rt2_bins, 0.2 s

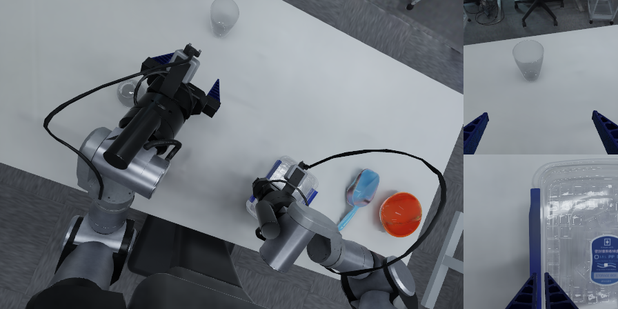R 266 -85 106, 29 -6 -95, -23 -97 -1, 10. L 445 221 257, 83 -11 -55, -14 -99 0, 103. Camera 278 172 852, 4 -16 -99, 39 -91 16

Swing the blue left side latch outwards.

0 129 128 128 128 128 129 231 128 128 128 128 128 128 0
